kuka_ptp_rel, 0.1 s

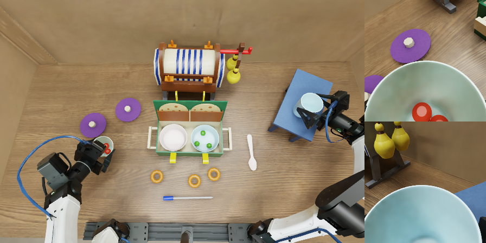R joints -42 118 90 -30 -67 -55, 449 -442 196, 77 55 -32, 58 -82 -3, 92. L joints 35 69 34 -13 44 57, 305 314 144, 77 -32 -55, -51 -83 -24, 75. Camera 148 -5 869, 33 3 -94, 0 -100 -3

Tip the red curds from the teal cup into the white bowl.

R: PTP_REL {A1 0.00, A2 0.00, A3 0.00, A4 0.01, A5 0.04, A6 0.06}
R: GRIP(92.6)
L: PTP_REL {A1 -4.00, A2 -1.22, A3 0.70, A4 -0.32, A5 -3.41, A6 -1.37}
L: GRIP(64.3)
